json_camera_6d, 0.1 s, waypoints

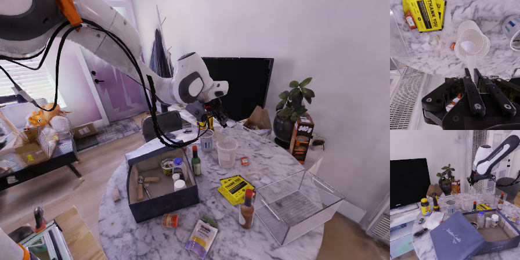R 134 -27 728, 48 65 59, -43 -41 80, 13. Camera 617, -8 -87 -48
{"arm": {"position": [0.134, -0.027, 0.728], "rotation": [-0.767, 0.637, -0.082, -0.428, -0.413, 0.804], "gripper": 0.013}}

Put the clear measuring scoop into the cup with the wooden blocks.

{"arm": {"position": [0.158, -0.030, 0.754], "rotation": [-0.748, 0.660, -0.064, -0.430, -0.409, 0.805], "gripper": 0.000}}
